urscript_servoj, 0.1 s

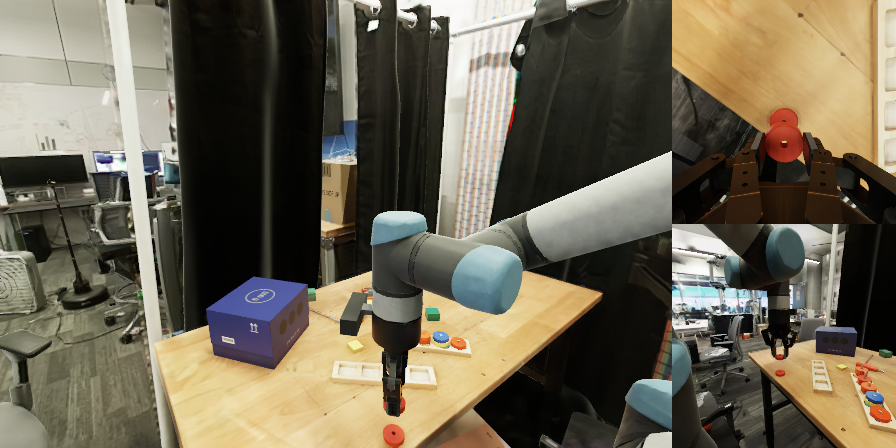R joints -183 -105 138 -123 -90 -34, 322 121 86, 0 0 -100, 52 -85 0, 33. Camera 57 491 496, 71 -66 -25, -69 -72 -2
servoj([-3.1854, -1.8389, 2.4122, -2.1410, -1.5685, -0.5929])
rq_move(156)

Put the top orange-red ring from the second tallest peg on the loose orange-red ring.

servoj([-3.1838, -1.8315, 2.4221, -2.1623, -1.5684, -0.5931])
rq_move(255)
